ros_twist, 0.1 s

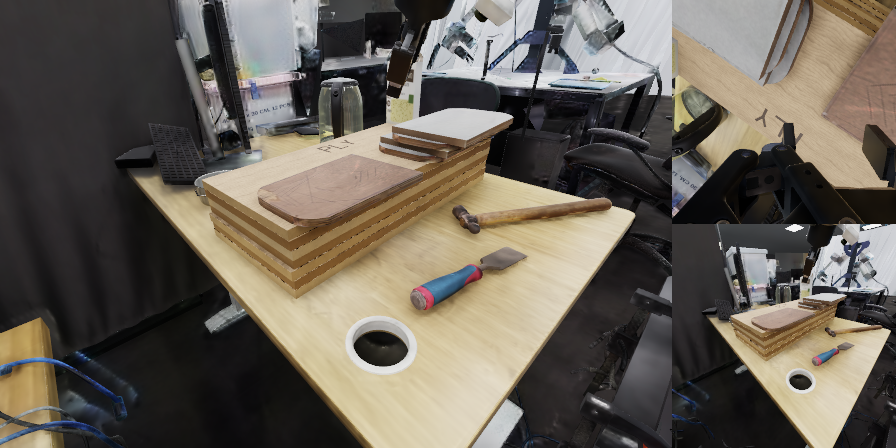R 555 88 290, 50 -24 -83, -40 79 -47, 55. Camera 164 513 357, 70 -51 -50, -61 -79 -4

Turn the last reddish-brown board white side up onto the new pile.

twist: {linear: {x: -0.066, y: 0.054, z: -0.060}, angular: {x: -0.43, y: -0.36, z: 0.47}}
gripper: {position: 0.054}
